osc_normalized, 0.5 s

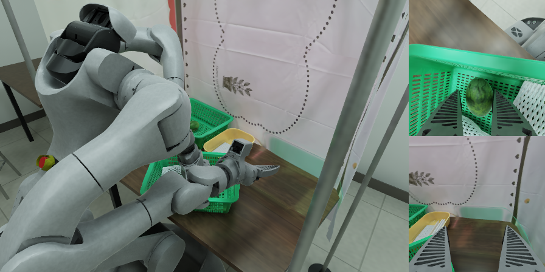R 337 -256 221, 93 0 -37, 0 -100 -1, 119. L 235 -113 34, 19 -20 -96, -66 70 -28, 72. Camera -302 -542 782, 64 52 -56, 63 -77 0

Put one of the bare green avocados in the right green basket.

[0.000, 0.000, 0.000, 0.000, 0.000, 0.000, -0.99, -0.012, -0.003, 0.120, -0.002, -0.003, -0.001, -0.20]
